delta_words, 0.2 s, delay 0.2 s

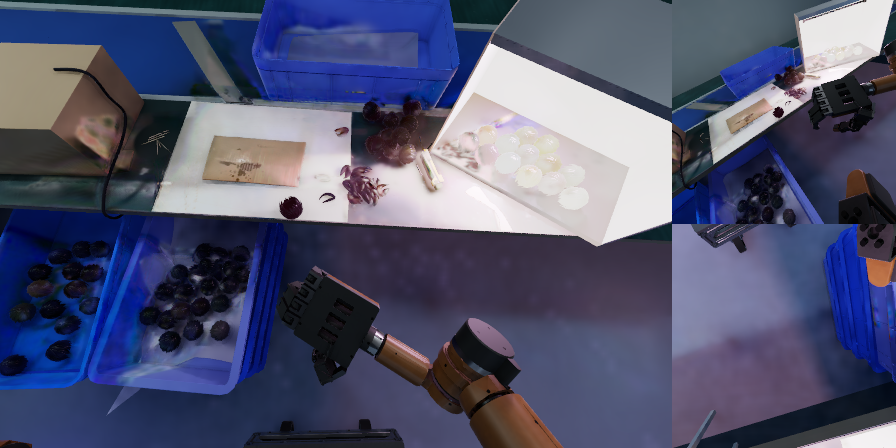R -50 657 46, -7 99 15, 42 17 -89, 58, tips -96 -73 150, -110 -132 153, -85 -150 151, -37 -90 43, -19 -109 36. L -211 364 -170, 22 79 57, 97 -21 -7, 91, tips -95 65 157, -132 160 151, -109 181 149, -36 90 43, -18 109 35. Base. Head 20 45. Camera 742, 1 93 38, 100 -1 0

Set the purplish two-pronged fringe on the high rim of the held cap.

R right 0 close 1i500500500m500500500l500500500 L right 0 close 1t500500500i500500500m500500500r500500500l500500499 B514485499 E500499
